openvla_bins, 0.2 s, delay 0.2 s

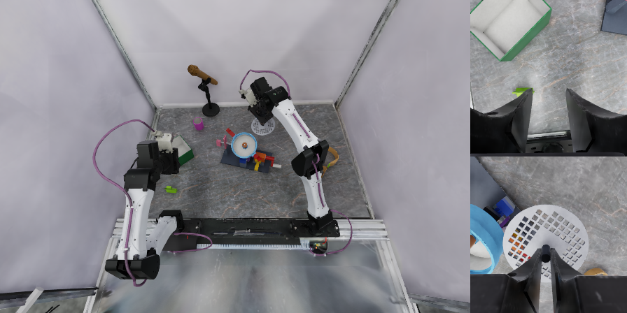R 124 -164 948, -12 5 99, 76 -64 12, 11. L -256 30 844, 11 -27 96, 99 7 -9, 39. Camera 971, -5 -50 -87

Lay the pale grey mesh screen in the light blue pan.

114 141 120 130 122 108 0 128 128 128 128 128 128 121
